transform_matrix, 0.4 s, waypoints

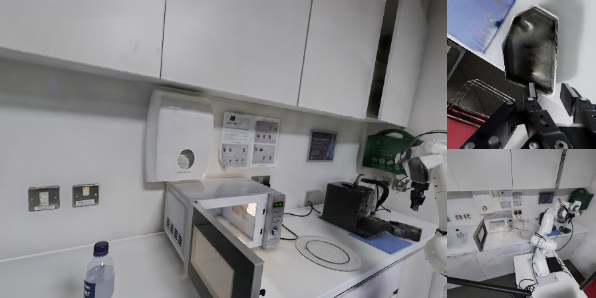R 348 -606 168, 2 1 -100, 58 -81 0, 34. Camera -132 956 520, 86 -50 -11, -49 -87 10
matrix: 0.815 0.579 0.025 0.348 0.579 -0.815 0.013 -0.606 0.027 0.004 -1.000 0.168; gripper: 0.034

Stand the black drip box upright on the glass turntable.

matrix: 0.822 0.569 0.011 0.349 0.569 -0.823 0.003 -0.611 0.011 0.004 -1.000 0.165; gripper: 0.035
